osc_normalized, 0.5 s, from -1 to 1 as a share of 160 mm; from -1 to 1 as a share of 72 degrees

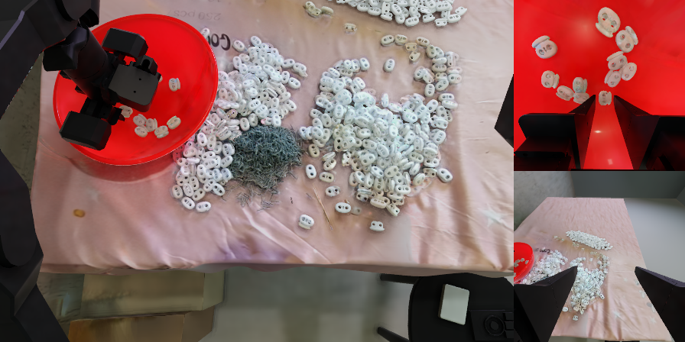R 352 -223 286, 78 1 -63, 2 -100 0, 86. L 448 285 18, 0 7 -100, -96 27 2, 27. Camera 185 18 555, 27 7 -96, 2 -100 -7

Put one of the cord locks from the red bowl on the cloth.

[0.000, 0.000, 0.000, 0.000, 0.000, 0.000, -1.00, 0.002, 0.002, -0.001, 0.000, -0.001, -0.005, 0.85]
